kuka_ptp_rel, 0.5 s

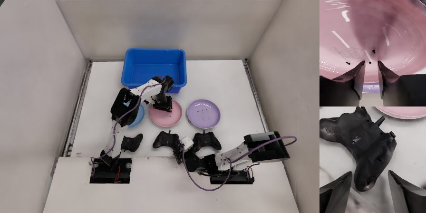R joints 97 77 10 34 53 27, 93 -45 37, 73 58 -35, 63 -78 2, 60. L joints -35 127 98 -59 7 -112, 334 4 22, -4 -13 -99, 98 -22 -1, 24. Camera -175 39 967, 49 2 -87, 3 -100 -1

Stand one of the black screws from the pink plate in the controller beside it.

R: PTP_REL {A1 0.07, A2 0.09, A3 -0.28, A4 0.70, A5 -0.17, A6 -0.76}
R: GRIP(48.7)
L: PTP_REL {A1 0.01, A2 0.06, A3 0.10, A4 -0.05, A5 0.00, A6 0.01}
L: GRIP(23.2)
